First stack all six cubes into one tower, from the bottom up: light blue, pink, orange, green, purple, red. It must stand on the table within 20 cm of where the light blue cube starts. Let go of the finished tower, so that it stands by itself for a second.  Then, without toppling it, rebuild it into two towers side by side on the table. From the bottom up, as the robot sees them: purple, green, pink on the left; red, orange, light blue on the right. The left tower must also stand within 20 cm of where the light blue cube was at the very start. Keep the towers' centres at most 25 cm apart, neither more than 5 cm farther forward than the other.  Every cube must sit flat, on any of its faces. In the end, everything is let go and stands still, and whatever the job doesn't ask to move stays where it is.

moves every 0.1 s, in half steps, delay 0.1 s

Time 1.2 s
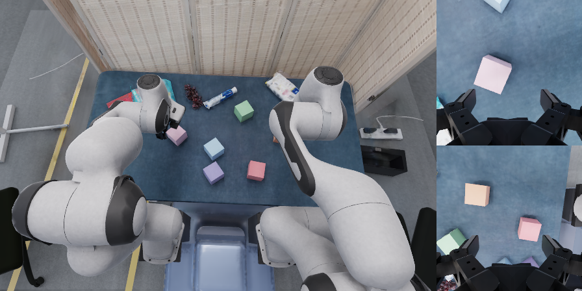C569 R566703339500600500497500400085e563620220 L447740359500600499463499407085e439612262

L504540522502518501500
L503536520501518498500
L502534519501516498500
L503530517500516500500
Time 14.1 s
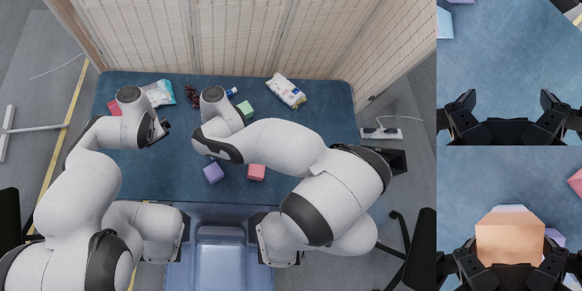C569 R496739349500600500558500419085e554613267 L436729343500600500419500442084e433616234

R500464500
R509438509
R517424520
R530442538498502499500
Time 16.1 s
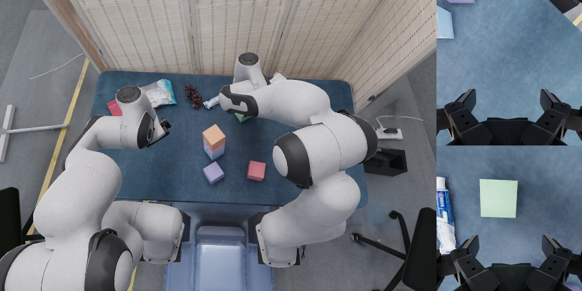C569 R527748390500600500553500415085e556621295 L436729343500600500419500442084e433616234

R520528528
R517526524500502500500
R513524522
R512522520500502500500
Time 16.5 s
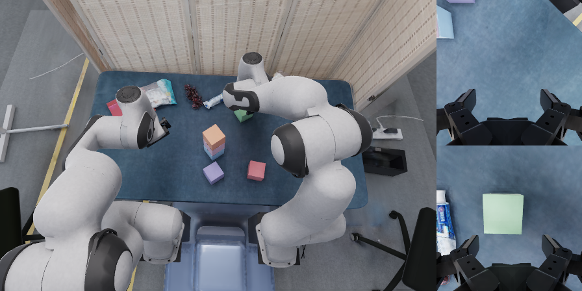C569 R530753395500600500551500414085e556624300 L436729343500600500419500442084e433616234

R512522517
R511520514500502500500
R507518513
R503512508
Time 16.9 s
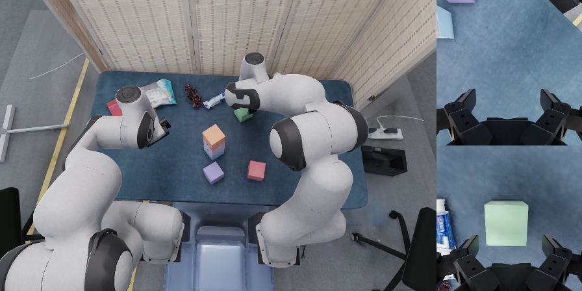C569 R532757398500600500550500414085e556627304 L436729343500600500419500442084e433616234

R504510506
R504512506500502500500
R505512507
R504514506
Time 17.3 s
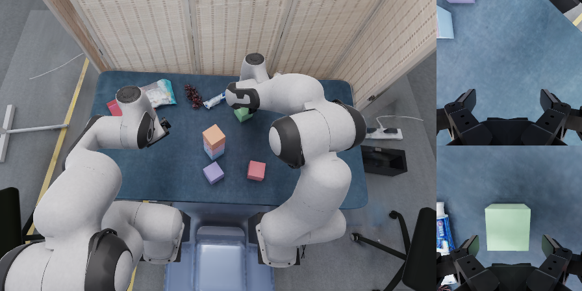C569 R533759399500600500549500413085e556628306 L436729343500600500419500442084e433616234

R503514504
R501512503
R501506503
hold
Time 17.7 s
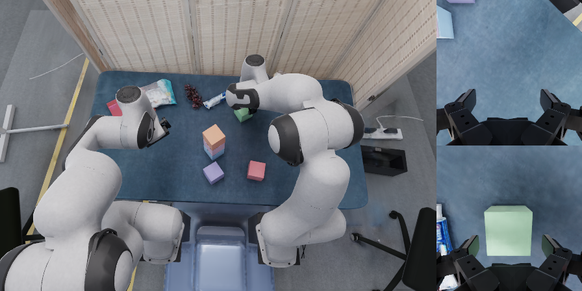C569 R533761399500600500549500413085e556629307 L436729343500600500419500442084e433616234

hold
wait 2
R502522501
R501542503
R500556504
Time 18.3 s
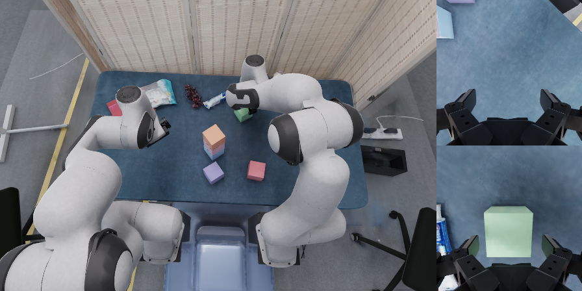C569 R534764399500600499550499413085e556630309 L436729343500600500419500442084e433616234

R499554506
R498534504
R498522504
R499506502501502498460
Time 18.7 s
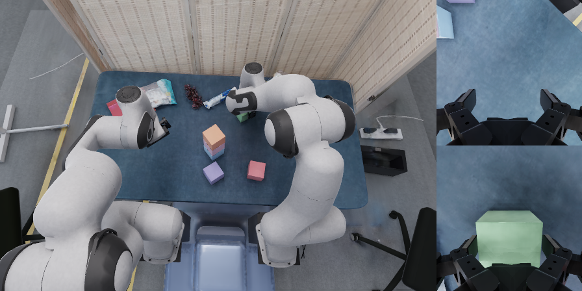C569 R534773400500600500550500413085e556634313 L436729343500600500419500442084e433616234

R499500502501502498460
R497498501500500500460
R497498501500500500460
R500482500500500500460
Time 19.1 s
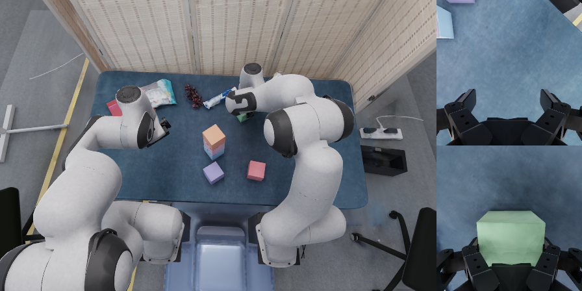C569 R533773400501600500549500413065e555634313 L436729343500600500419500442084e433616234

R498466499500500500460
R496434494500500500460
R492416489
R486400479499498502490
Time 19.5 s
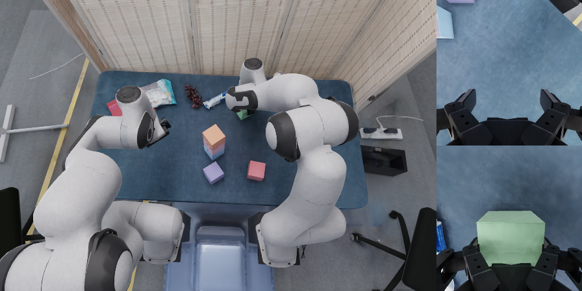C569 R533761400501600500549500413065e556629307 L436729343500600500419500442084e433616234

R480394472
R472398459499498502490
R466402451
R457414440500498500490
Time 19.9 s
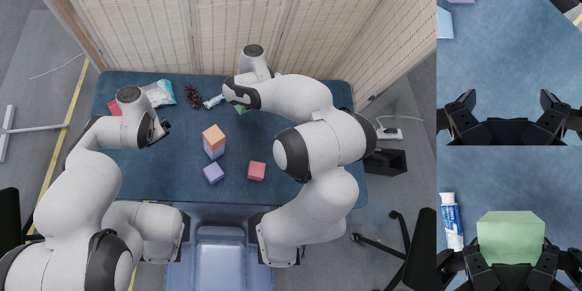C569 R528739393500600500551500414065e557620292 L436729343500600500419500442084e433616234

R452422435
R455442439499498502490
R464458448
R468472452
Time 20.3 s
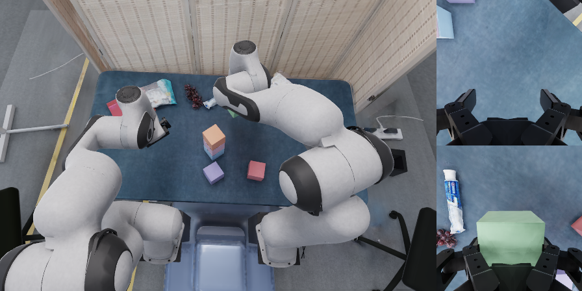C569 R519725381500600500553500415065e557614277 L436729343500600500419500442084e433616234

R463472450500498500490
R458472445
R458474445
R464482448499498502490
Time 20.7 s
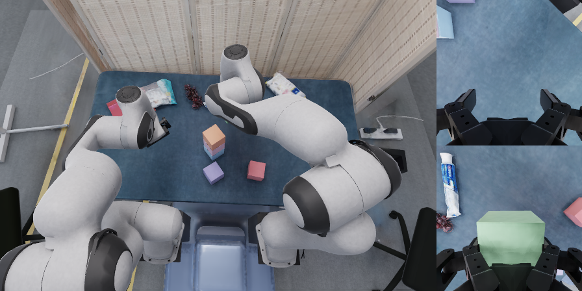C569 R511719370501600500554500416064e557613269 L436729343500600500419500442084e433616234

R465486451
R468488457
R471488460500498500490
R473490464
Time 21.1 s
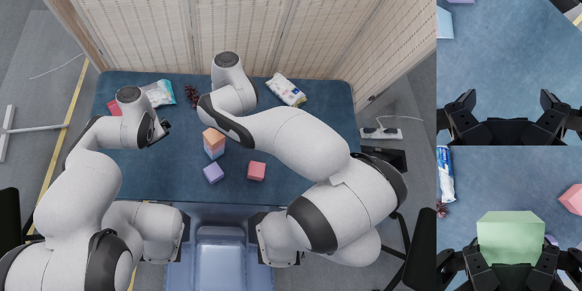C569 R504716361500600500556500417064e557612262 L436729343500600500419500442084e433616234

R477494466
R479496471500498500490
R479498471
R480498474
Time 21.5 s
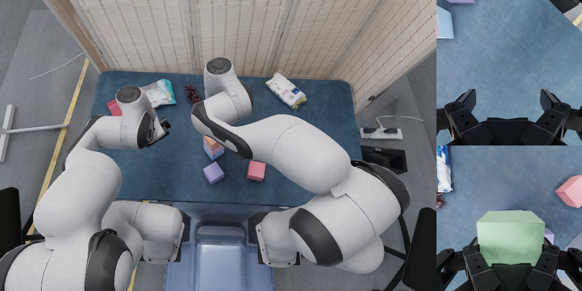C569 R499715355501600500557500418064e557612258 L436729343500600500419500442084e433616234

R483500476499498502490
R491500487
R492502489
R490502488
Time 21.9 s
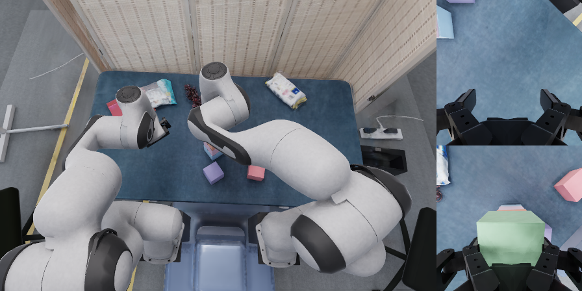C569 R497715352501600500558500418064e558612256 L436729343500600500419500442084e433616234

R491502487
R492504489
R492506489
R491508491500498500490
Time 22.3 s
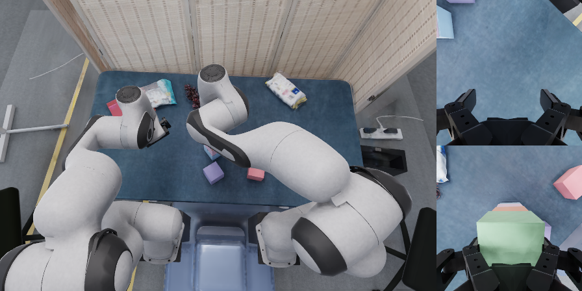C569 R496716350501600500558499418064e558612256 L436729343500600500419500442084e433616234

R492508494
R496512498
R498510499
R498506499
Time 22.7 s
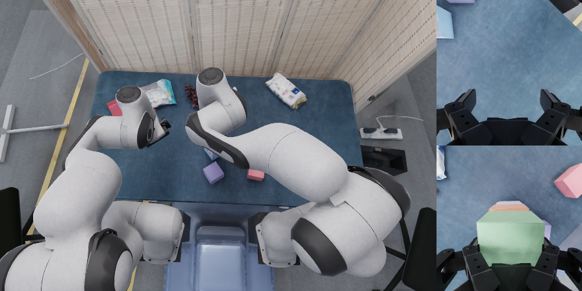C569 R495718349501600499558499419064e557612256 L436729343500600500419500442084e433616234

hold
hold
R499508502
R501518503502498501490
R501522503
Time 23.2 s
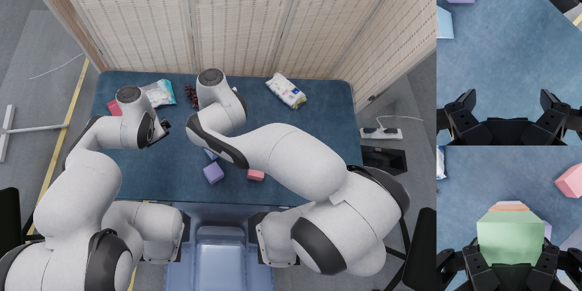C569 R495719349501600500559500419064e557612257 L436729343500600500419500442084e433616234

R499520502
R499508502500500500521
R499504502500500500521
R500500500500500500521 L503488490
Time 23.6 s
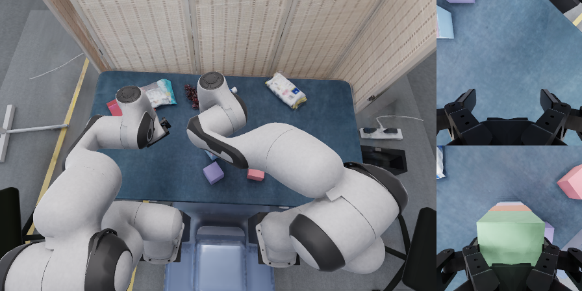C569 R495721349500600500559500419070e557612258 L436729343500600500419500442084e433617232

R500498500500500500515 L505474480
R502482501500500500506 L512474454
R504466502 L518486437
R515446505 L528500431
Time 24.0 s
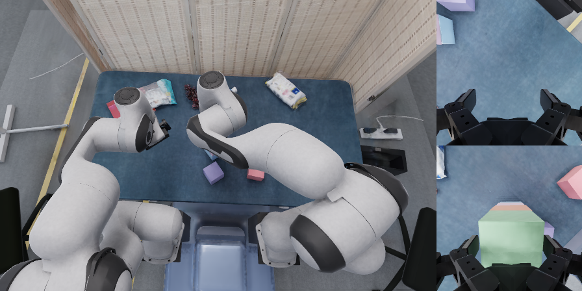C569 R495718349500600501559500419085e558612256 L438725334500600500419500442084e432621222

R527440509 L533500438500502500500
R541446516 L546502454
R548456520 L557502464
R555472524 L567502474
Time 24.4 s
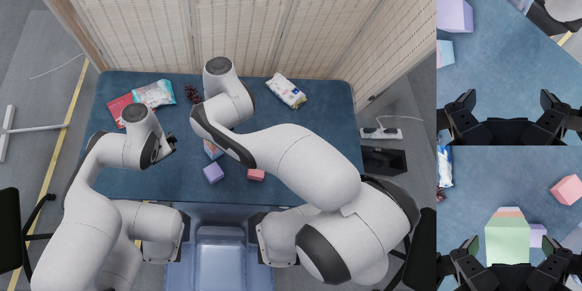C569 R503707353501600501559500419085e560612252 L447725324500600500418500443084e429629210

R559478525 L567502478
R561484526 L568502485
R561488526 L568504490
R562494527 L570502495
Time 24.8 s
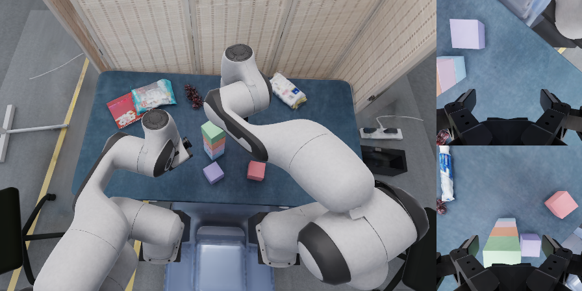C569 R516703358500600501559500419085e561612251 L462725320500600500418500443084e426630211

R564498528 L572502496
R562502527 L571508498
R562504527 L569514497500502500500
R562506529 L565524500
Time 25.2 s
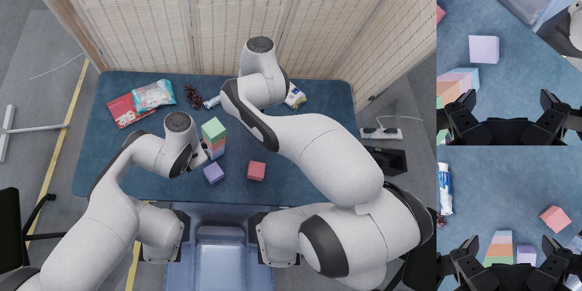C569 R530703364500600500559500419085e562612252 L476727319500600500417500444084e425625218

R562508532 L563530500
R561510531 L556544499
R561512531 L550552499
R558510527 L538552501
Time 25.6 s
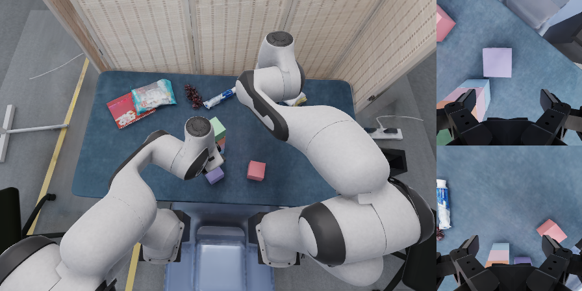C569 R543705370500600500559500419085e563611255 L488735318500600500417500444084e430618229

R554510525 L529550501
R548510524 L520546501
R545512523 L516546499
R539510520 L513542500500502500500
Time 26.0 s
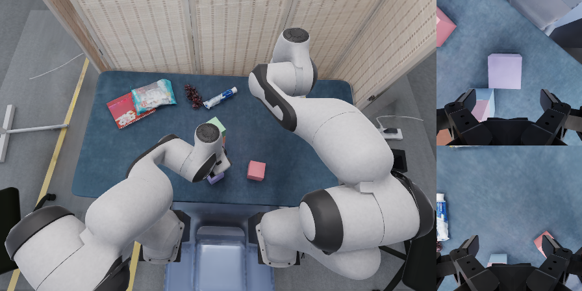C569 R554707375500600500559500419085e564611259 L492745318500600500417500444084e436614240

R536508518 L511538501
R530506515 L508534502
R530508515 L505532503
R527508514 L504528502
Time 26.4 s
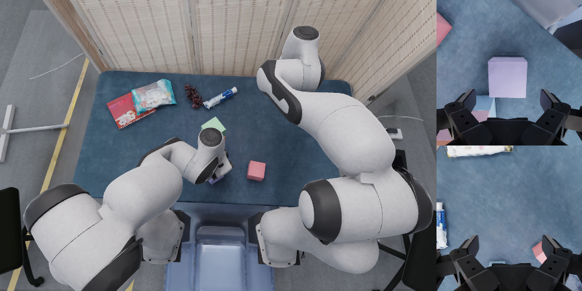C569 R560708378500600500559500419085e564612262 L494752318500600499417499444084e441612249

R524506514 L504526502
R512504508 L502514501
R512504506 L499514502
R512504506 L499514502
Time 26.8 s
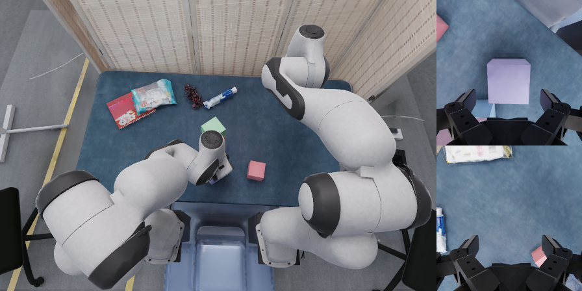C569 R564709380500600500559500419085e565612265 L494756318500600499417499444084e444612254

R514504507 L499514502
R512504506 L502512501
R511504505 L501512503
R511504505 L502512501
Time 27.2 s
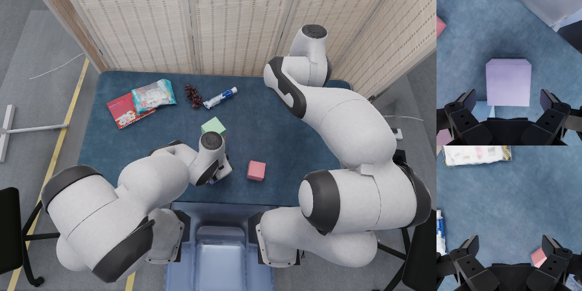C569 R566710381500600500559500419085e565612266 L494758318500600499417499444084e445612256

R512504508 L501514503
R512504508 L502512501
R509502505 L502510501
R504502502 L501504503
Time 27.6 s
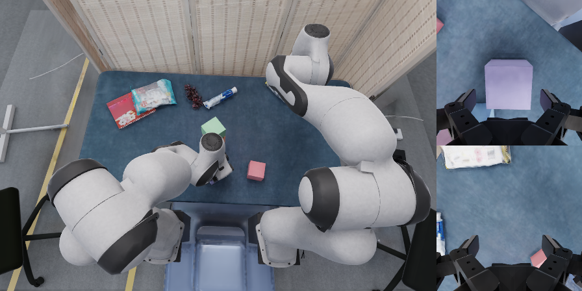C569 R568710382500600500559500419085e565612267 L494761318500600499417499444084e447612259

hold
hold
hold
hold
L499520497502504501500
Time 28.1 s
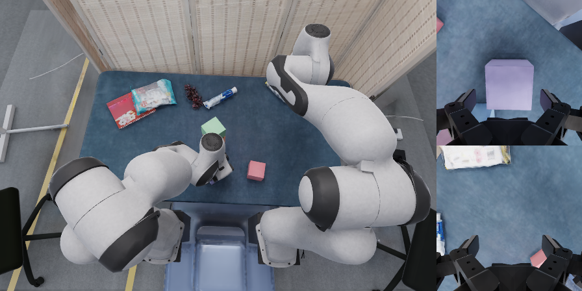C569 R568710382500600500559500419085e565612267 L494761318500600500417500444084e448612262

L497540496
L499556497
L501554503
L503536504
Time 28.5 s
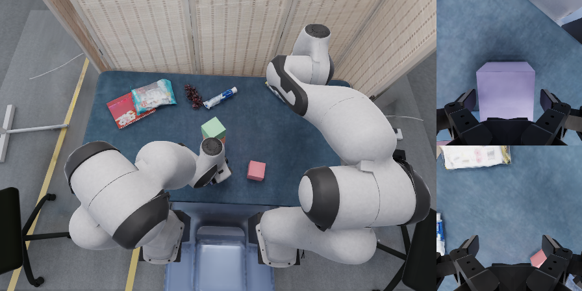C569 R568710382500600500559500419085e565612267 L494770318499600500416499446084e452613270

L502524501
L502508501500500500460
L502502501500500500460
L501498503501500498460
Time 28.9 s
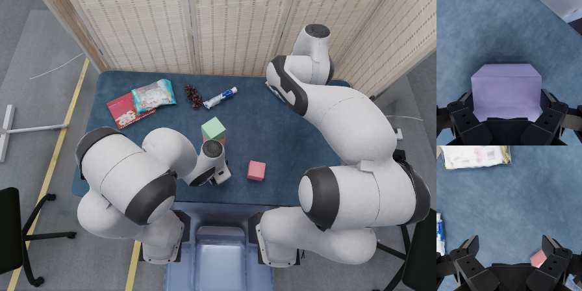C569 R568710382500600500559500419085e565612267 L494773318499600500416500446071e454614277

L500498500500500500460
L498482499500500500460
L499466497500500500460
L501434498500500500460
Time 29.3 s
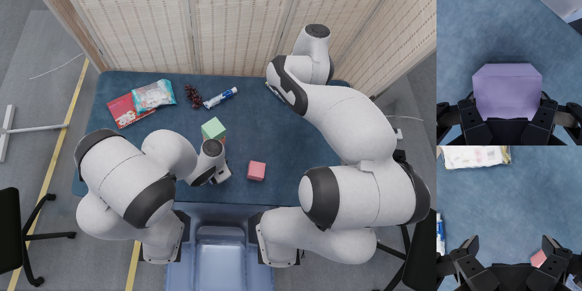C569 R568710382500600500559500419085e565612267 L494769318500600500416500446064e451614270

L500416496500500500460
L501396498
L496390498
L499386497
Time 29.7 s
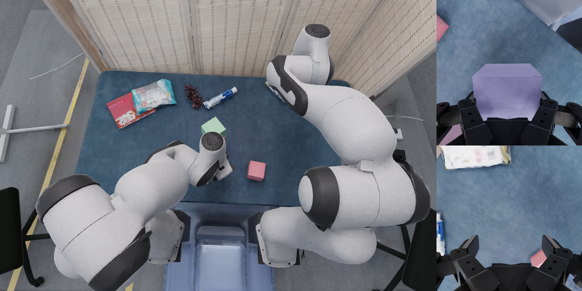C569 R568710382500600500559500419085e565612267 L494749318499600501416500446064e441614246

L501386498498498499490
L501388498
L499388497
L499386502
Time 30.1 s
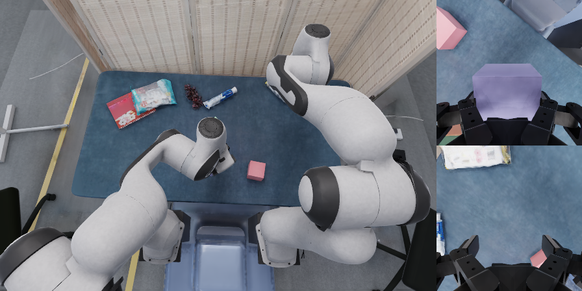C569 R568710382500600500559500419085e565612267 L494725318500600501417500445064e430619227

L500386504
L500390518497498501490
L500392527
L500418540
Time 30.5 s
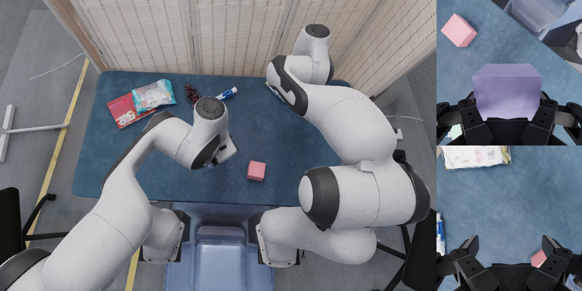C569 R568710382500600500559500419085e565612267 L494701321500600501417500444064e428621223

L502446546
L503478551498498499490
L502488553
L502498548
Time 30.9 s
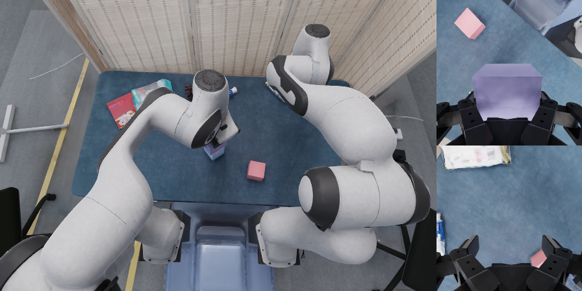C569 R568710382500600500559500419085e565612267 L495694331500600500418500443064e432618229

L504506545
L504508540
L502506539
L501506534500498500490
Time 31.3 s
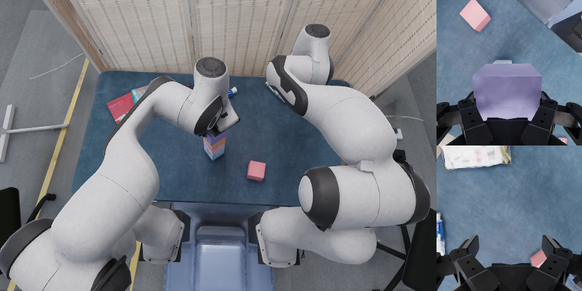C569 R568710382500600500559500419085e565612267 L495695340500600500418500443064e435615236

L502506530
L503508526
L503508524
L502506514
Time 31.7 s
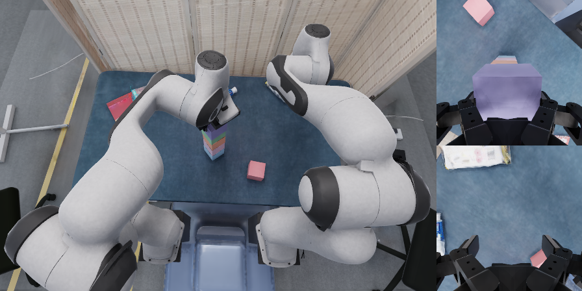C569 R568710382500600500559500419085e565612267 L495697345500600500419499442064e437614241

L500506513
L500506513
L500506513
L504508511
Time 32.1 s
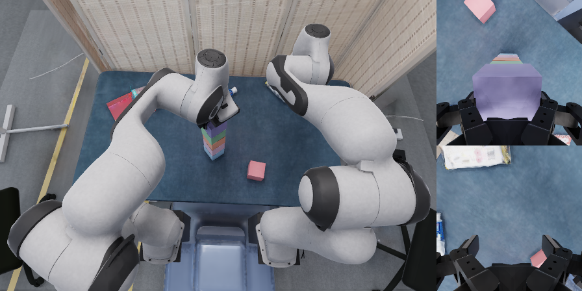C569 R568710382500600500559500419085e565612267 L495698347500600500419499442064e438613243

L502508510500498500490
L501506507
L501508507
L502508505
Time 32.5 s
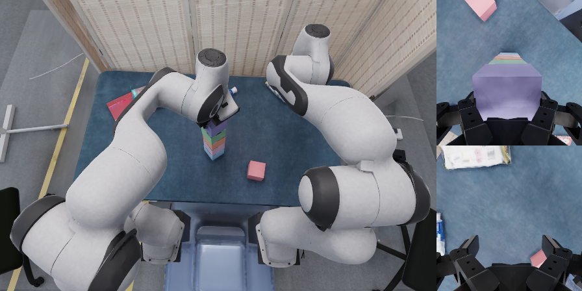C569 R568710382500600500559500419085e565612267 L495699348499600499419499441064e439613245

L503508504
L501504503
hold
hold
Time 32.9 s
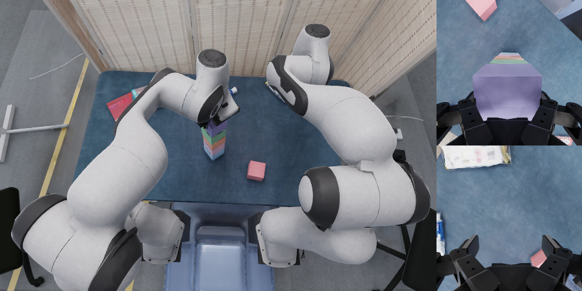C569 R568710382500600500559500419085e565612267 L495700349499600499419499441064e439613246

L499510502
L496520503
L496524503
L498518504
L501508503503502499521
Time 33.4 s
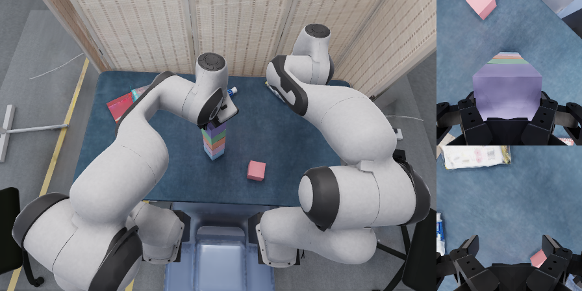C569 R568710382500600500559500419085e565612267 L495704349499600499419499441064e439613246

L502504501503502499521
L500500500501500498521
L500496500500500500513
L500480500
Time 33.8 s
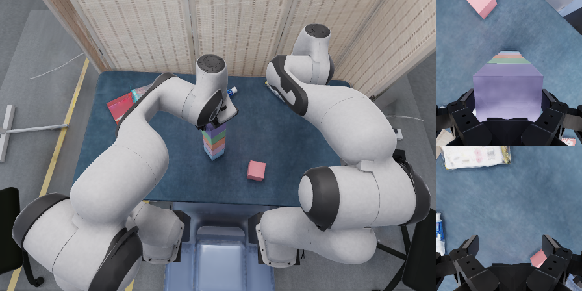C569 R568710382500600500559500419085e565612267 L495704349500600501419500441085e439613246

L499466497
L490444497
L484436496
R494510486499496502500 L471438496
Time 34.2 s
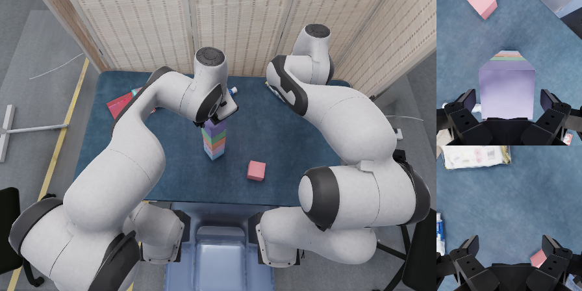C569 R568710382500600500559500419085e565612266 L493694349500600501419500441085e438613243

R489520472496494503500 L461446494
R483532453496490503500 L445464493
R480534447499488502500 L437476491
R477538444498486504500 L433494491
